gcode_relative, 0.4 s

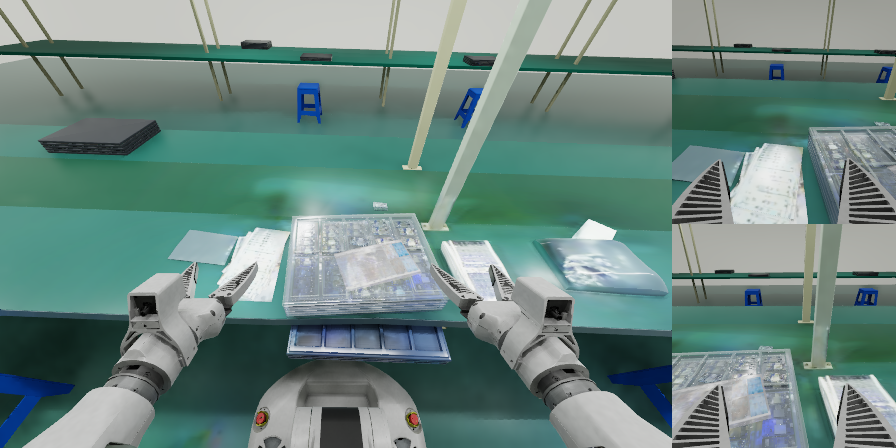R 345 -258 233, 94 0 -35, 0 -100 0, 119. L 345 257 227, 93 0 -36, 1 -100 3, 119. Base. Camera 53 25 650, 72 -1 -70, 0 -100 2

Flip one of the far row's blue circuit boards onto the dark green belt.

M100 (base) 13.3 15.6 0.0
